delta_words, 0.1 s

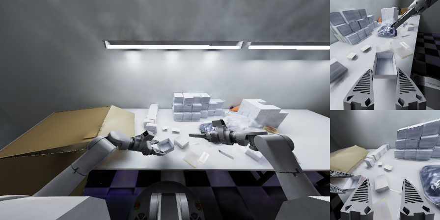R 231 499 512, -52 55 66, 85 24 47, 119. L -28 566 443, 63 66 40, 47 8 -88, 91. Base. Camera 654, 0 50 86, 100 0 0

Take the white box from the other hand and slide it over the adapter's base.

R left 4 up 3 near 4 tipnear 2 tipleft 2 close 1 L right 1 up 12 away 1 tipaway 3 cw 2 close 5 B500500500
